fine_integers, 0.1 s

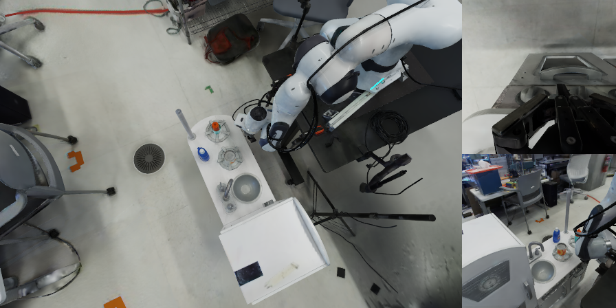R 496 -45 -17, 6 -7 -100, -2 100 -8, 0. Camera 742 315 1256, -9 -22 -97, -93 38 0
49597,-4484,-1726,-290,30847,-1162,0

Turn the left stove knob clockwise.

48715,-809,687,-511,30934,540,20
